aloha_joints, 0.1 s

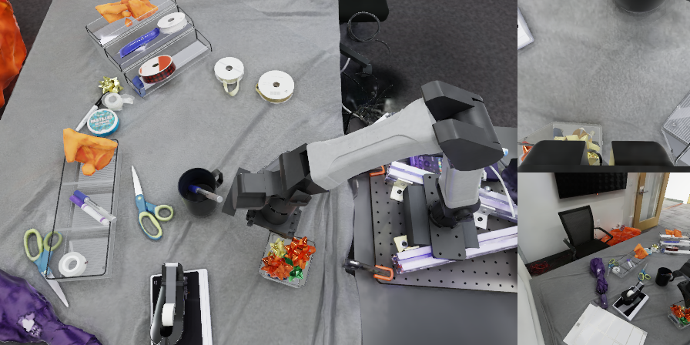R joints 9 112 75 -42 -2 23, 350 74 71, 19 5 -98, -23 -97 -10, 1. Camera 393 339 886, 3 -45 -89, -100 -7 1
[0.149, 1.949, 1.307, -0.735, -0.028, 0.394, 0.01]

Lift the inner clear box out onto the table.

[0.149, 1.944, 1.301, -0.725, -0.028, 0.395, 0.24]
